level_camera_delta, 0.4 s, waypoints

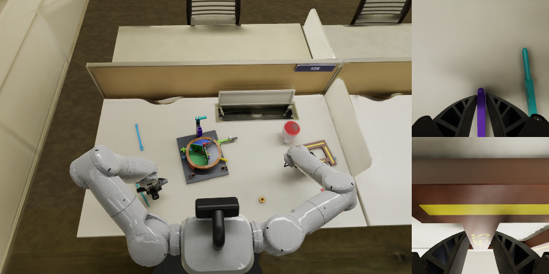R 621 1255 545, 69 70 18, -24 -2 97, 24. L -245 1254 377, -1 100 -1, -93 -2 -37, 21. Camera 1272, 1 87 48, 100 -1 0

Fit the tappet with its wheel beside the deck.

R500500500500500500476 L500503499501500500479
